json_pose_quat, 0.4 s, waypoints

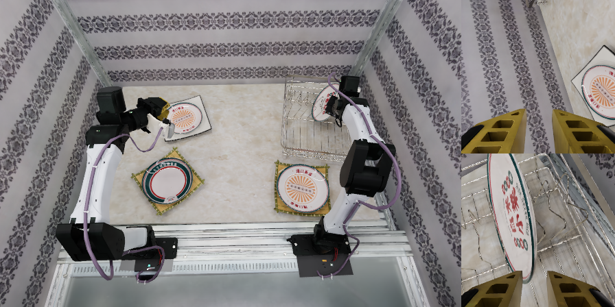R 481 -421 153, 57 -26 -78, -51 -85 -9, 18. L 366 207 327, 69 -58 -43, -34 27 -90, 19. Camera -160 5 952, 49 0 -87, -2 -100 -1
{"right": {"position": [0.481, -0.421, 0.153], "rotation": [0.047, 0.905, -0.267, 0.326], "gripper": 0.018}, "left": {"position": [0.366, 0.207, 0.327], "rotation": [0.220, -0.360, 0.766, -0.485], "gripper": 0.019}}

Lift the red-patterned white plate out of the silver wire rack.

{"right": {"position": [0.501, -0.427, 0.153], "rotation": [0.047, 0.896, -0.266, 0.352]}, "left": {"rotation": [0.221, -0.359, 0.768, -0.483]}}
